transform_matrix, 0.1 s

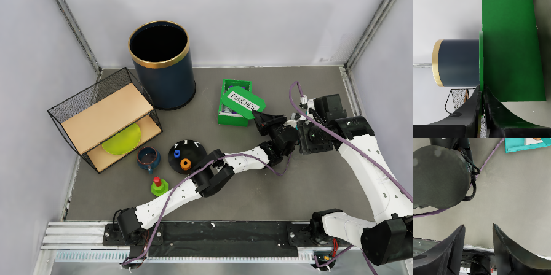R 237 -264 178, 42 8 -90, 17 -99 0, 37. L 435 -130 88, 95 32 0, 0 0 -100, 4. Camera -157 31 965, 48 3 -87, 1 -100 -3
right matrix: 0.891 0.172 0.421 0.237 0.154 -0.985 0.076 -0.264 0.428 -0.003 -0.904 0.178; gripper: 0.037
left matrix: 0.321 -0.003 0.947 0.435 -0.947 -0.002 0.321 -0.130 0.001 -1.000 -0.003 0.088; gripper: 0.004

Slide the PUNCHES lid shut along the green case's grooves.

right matrix: 0.891 0.171 0.420 0.237 0.154 -0.985 0.076 -0.264 0.427 -0.003 -0.904 0.178
left matrix: 0.304 0.001 0.953 0.434 -0.953 -0.006 0.304 -0.127 0.006 -1.000 0.000 0.094; gripper: 0.000
